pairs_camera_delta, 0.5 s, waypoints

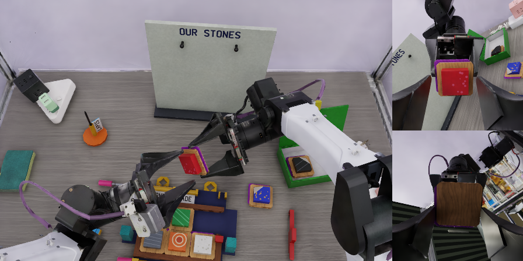R 8 55 721, -94 35 4, 34 90 26, 61. L -24 77 691, 93 -36 3, 35 91 24, 61. Camera 861, 1 -54 -84

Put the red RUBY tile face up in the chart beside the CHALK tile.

R: position x=-1 y=+0 z=+0 rotation rx=+0.4 ry=+0.3 rz=-0.1 grip=-40 | L: position x=-4 y=-4 z=+4 rotation rx=-0.8 ry=-0.9 rz=-1.6 grip=+1
